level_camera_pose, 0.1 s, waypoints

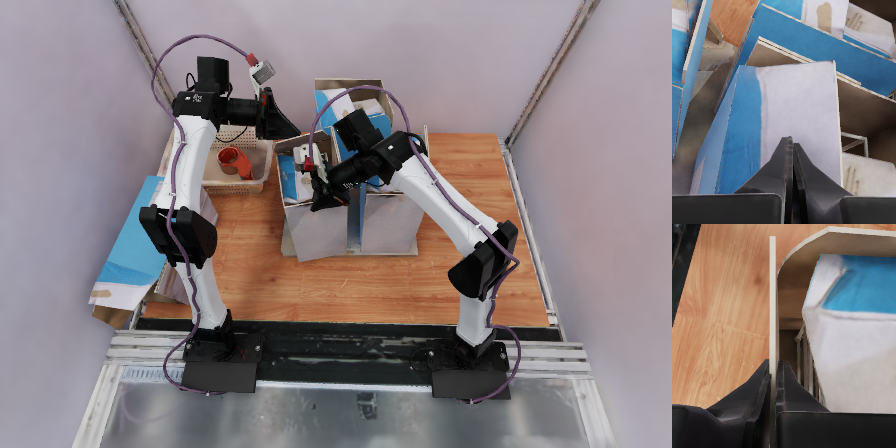R -62 656 434, -82 55 -15, -20 -2 98, 3. L -105 587 593, 96 24 14, 23 -39 -89, 0. Camera 952, -2 86 51, 100 2 0
R485664359418555485480498598003 L474647398596524514523461411000

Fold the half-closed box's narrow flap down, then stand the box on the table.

R485664359418555485480498598000 L478661391584553514536465414000
